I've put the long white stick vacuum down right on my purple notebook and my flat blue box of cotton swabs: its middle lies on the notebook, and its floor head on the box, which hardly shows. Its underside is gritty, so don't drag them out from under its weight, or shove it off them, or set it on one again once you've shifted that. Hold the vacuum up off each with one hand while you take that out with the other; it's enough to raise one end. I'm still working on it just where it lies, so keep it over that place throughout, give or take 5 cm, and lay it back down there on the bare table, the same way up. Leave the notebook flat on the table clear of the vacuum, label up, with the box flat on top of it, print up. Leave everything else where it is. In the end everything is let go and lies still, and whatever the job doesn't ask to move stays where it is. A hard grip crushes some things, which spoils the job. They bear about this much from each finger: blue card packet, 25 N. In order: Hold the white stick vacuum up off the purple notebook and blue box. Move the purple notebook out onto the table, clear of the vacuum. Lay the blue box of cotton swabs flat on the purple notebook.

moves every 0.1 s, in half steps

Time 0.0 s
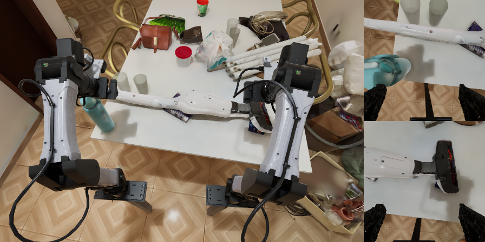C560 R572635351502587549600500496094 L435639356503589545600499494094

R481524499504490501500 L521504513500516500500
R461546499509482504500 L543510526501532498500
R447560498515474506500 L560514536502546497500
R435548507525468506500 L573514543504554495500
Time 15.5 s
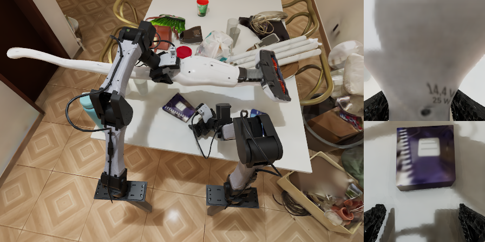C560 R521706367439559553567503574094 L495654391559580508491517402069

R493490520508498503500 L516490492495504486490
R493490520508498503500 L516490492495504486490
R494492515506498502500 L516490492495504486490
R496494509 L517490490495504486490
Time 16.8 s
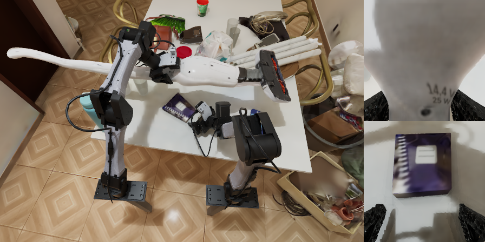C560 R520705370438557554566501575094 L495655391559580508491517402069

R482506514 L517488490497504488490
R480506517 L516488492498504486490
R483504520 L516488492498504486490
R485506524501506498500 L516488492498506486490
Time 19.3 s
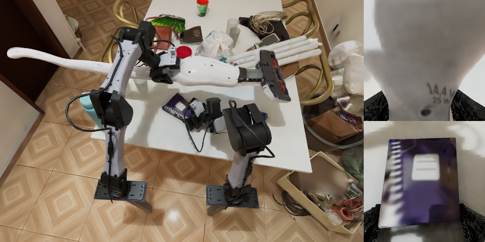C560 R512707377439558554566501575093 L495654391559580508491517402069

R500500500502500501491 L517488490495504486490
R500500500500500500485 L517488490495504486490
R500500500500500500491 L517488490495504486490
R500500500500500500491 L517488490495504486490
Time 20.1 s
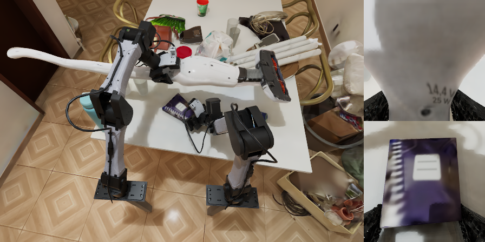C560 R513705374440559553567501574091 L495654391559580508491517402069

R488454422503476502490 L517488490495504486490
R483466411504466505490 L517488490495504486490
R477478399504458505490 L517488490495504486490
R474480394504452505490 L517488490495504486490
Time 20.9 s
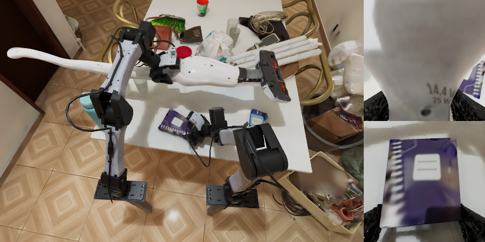C560 R511704353430561536547502588091 L495655391559580508491517402069

R480496443506474509490 L517486490498504486490
R481498451506480509490 L517488490498504486490
R482492467507482510490 L518484493498506486490
R484496468506484509490 L518480493501506486490
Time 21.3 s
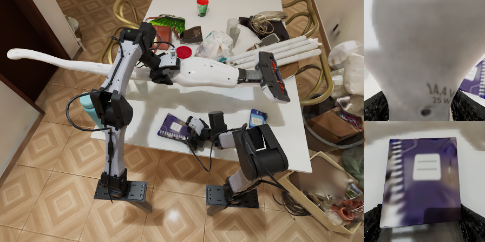C560 R510706348428561533543501590091 L495656391559581507491515402069

R484500471505486511490 L518478493501506486490
R484504471503486510490 L518478493501506486490
R486506472501486508490 L519478494501506486490
R487506473500488507490 L519478494501506486490
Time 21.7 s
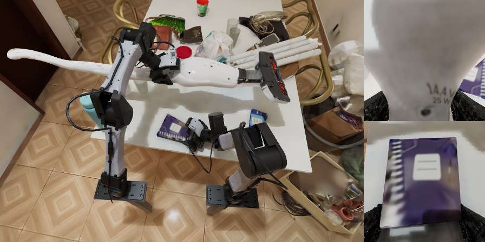C560 R509707348426559534542500591091 L495656391559581507491515402069

R488504472501488506490 L518478493501506486490
R491504471499490504490 L518478493501506486490
R491504471499490504490 L518480493501506486490
R492502474498490503490 L518480493501506486490
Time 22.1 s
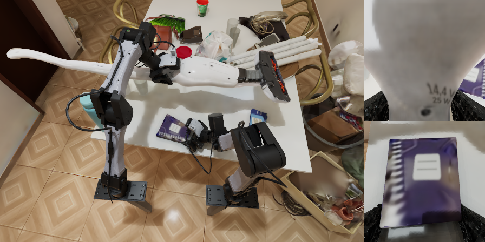C560 R509707347426558534541499591091 L495655391559581508491516402069

R493502475498490503490 L519482491498506486490
R495502476498490503490 L519482491498506486490
R495502479498492503490 L519484491498506486490
R497502483496494502490 L518494489493504485490
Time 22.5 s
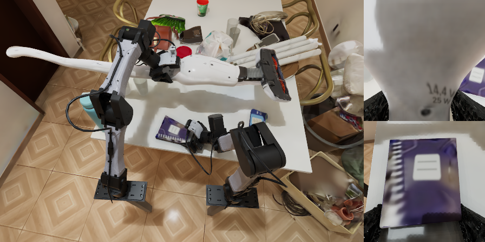C560 R508707346424557531538500592091 L495653392559580510491519402069

R498502489 L517498487492504487490
R500502493 L517498487492504487490
R501502496 L517498487492504487490
R502502497 L518494489492504487490
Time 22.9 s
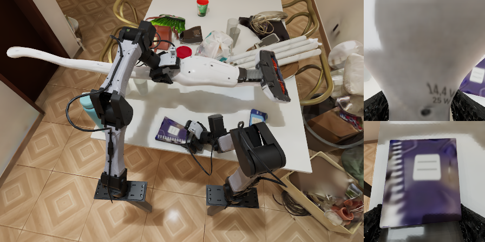C560 R508707345423557530537500593091 L495655391559580508491517402069

L518490489495504486490
L519486491496504485490
L519486491496504485490
L519482491496504485490
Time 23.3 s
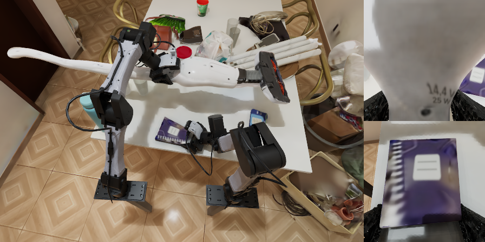C560 R508707344423557529536501593091 L495656391559581508490516402069

L519482491496504485490
L519482491496504485490
R502500501498502499514 L519482491496504485490
L519482491496504485490
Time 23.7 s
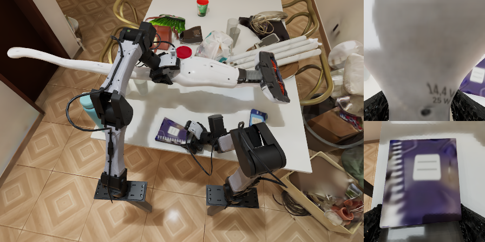C560 R508707344423557529536501593092 L495656391559581508490516402069

L519482491496504485490
R501498506 L519482491496504485490
R501498506 L519482491496504485490
R501498506 L519482491496504485490
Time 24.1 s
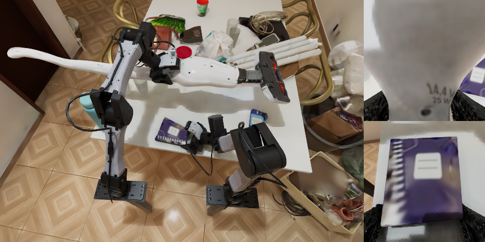C560 R508707344423557529536502593093 L495655391559581508491516402069

R512482501 L519482491496504485490
R522466497 L517484490496504485490
R532452494 L518486489495504486490
R536450492 L518488489495506486490
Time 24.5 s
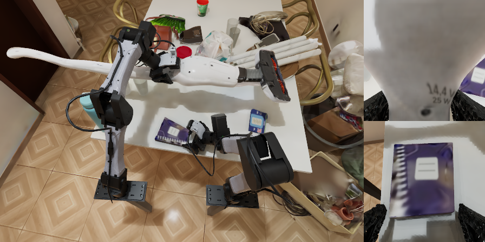C560 R511702343424557530538501593093 L495655392559580509491517402069

R553468499500514500500 L518488489495506486490
R566480508500528500500 L518488489495506486490
R578492515498538499500 L518492489495506486490
R585502513496544499500 L517492487495506486490
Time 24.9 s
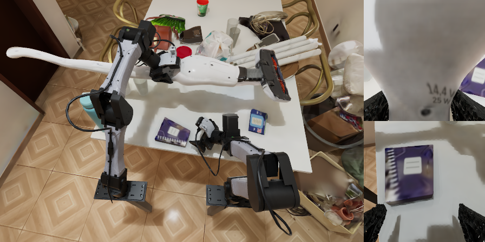C560 R521697344428555542549499587093 L495654392559580509491518402069

R589508513493548500500 L517492487495506486490
R591508517493552500500 L518492489495506486490
R593506518494554498500 L518492489495506486490
R594506517494554498500 L518492489495506486490
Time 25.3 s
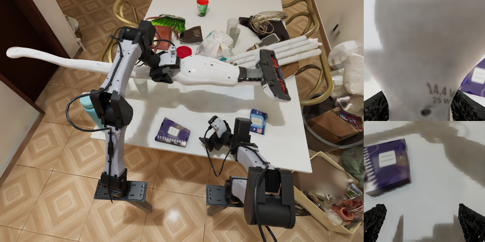C560 R534696347440555558569499572093 L495654392559580509491518402069

R598506515496554499500 L518492489495506486490
R601508512494554501500 L518492489495506486490
R598510508494556501500 L518492489495506486490
R597508506496554499500 L518492489495506486490
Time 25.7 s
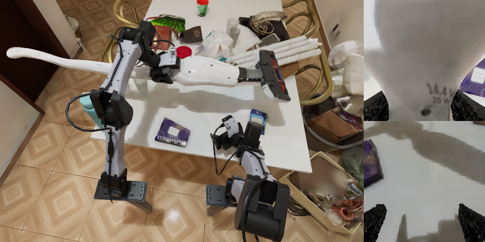C560 R549695348457555571586500552093 L495655392559580509491517402069

R595508502496554499500 L518488489495506486490
R600508502496556499500 L517486490496506485490
R601508497496556499500 L517486490496504485490
R602508496496558499500 L517486490496504485490
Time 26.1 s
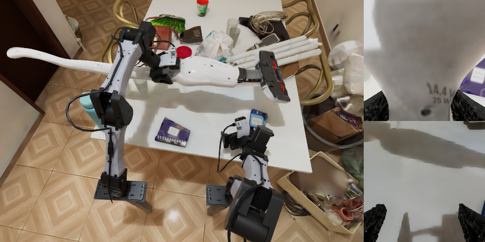C560 R562695348476556579596501528093 L495655391559581508491516402069

R605506495498558499500 L517486490496504485490
R606506494500558497500 L519480491499504484490
R604502497501554496500 L520478493499504484490
R596496501504550495500 L520478493499504484490
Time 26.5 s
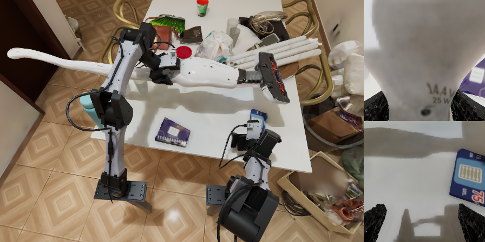C560 R575697346496559581600503503093 L495656391558581507491515402069

R585494503505542494500 L519476494499504484490
R565492506505532494500 L519476494499504484490
R560488506508528493500 L519476494499504484490
R557488507509526491500 L520476493499504484490
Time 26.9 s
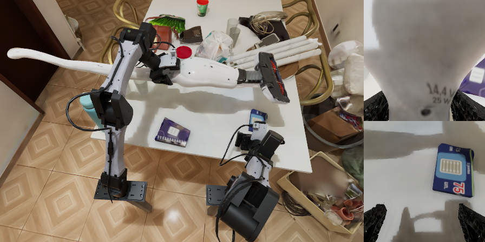C560 R582698345505560580599504490093 L495656391558581507491515402069

R560486506507526490500 L519476494499504484490
R554486507507524490500 L518478493499504484490
R551486505506522492500 L519478491499504484490
R550484507507522490500 L519482491498504486490
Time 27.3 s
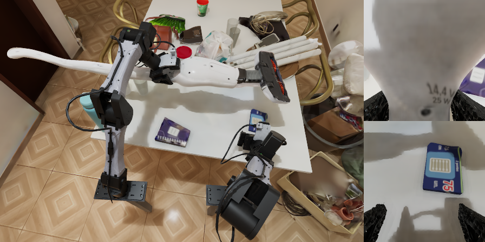C560 R585698345511560579599503483093 L495656391559581508491516402069

R551484508507522490500 L519482491498504486490
R550482509509520491500 L519482491498504486490
R546482509509518491500 L519482491498504486490
R540480510509514491500 L519482491498504486490
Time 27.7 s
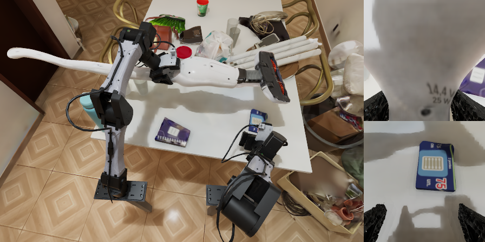C560 R588699344515561578598504479093 L495656391559581508491516402069

R535478510508512489500 L519482491498504486490
R533478512508512489500 L519482491498504486490
R532480511508510489500 L519482491498504486490
R532478511510510490500 L516484492498506486490
